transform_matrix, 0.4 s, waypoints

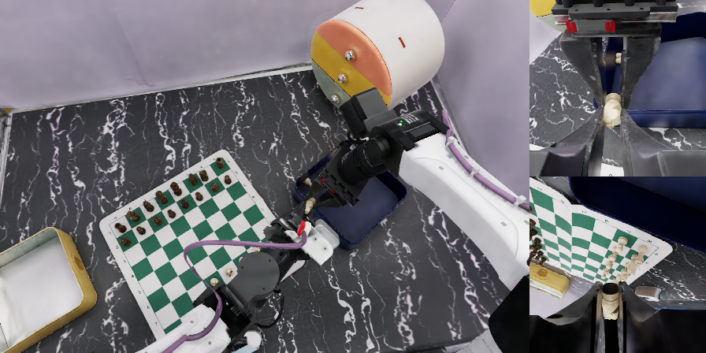R 352 -134 127, 12 36 -92, -72 -61 -33, 16. L 325 -109 141, 67 -74 -9, -72 -60 -34, 15. Camera 144 2 754, 39 -7 -92, -18 -98 0
right matrix: 0.682 -0.722 0.119 0.352 -0.706 -0.608 0.363 -0.134 -0.190 -0.332 -0.924 0.127; gripper: 0.016
left matrix: -0.201 -0.719 0.666 0.325 -0.293 -0.604 -0.741 -0.109 0.935 -0.344 -0.089 0.141; gripper: 0.015

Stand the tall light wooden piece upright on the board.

right matrix: 0.683 -0.719 0.126 0.352 -0.705 -0.606 0.367 -0.134 -0.188 -0.340 -0.922 0.128; gripper: 0.033
left matrix: -0.209 -0.714 0.668 0.326 -0.278 -0.611 -0.741 -0.109 0.937 -0.341 -0.071 0.146; gripper: 0.000
